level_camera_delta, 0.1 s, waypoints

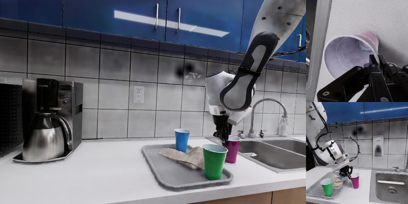R 362 210 711, 32 91 24, -75 40 -53, 9. Camera 311, 0 4 100, 100 -5 0

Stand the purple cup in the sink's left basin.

R504498498507501488501
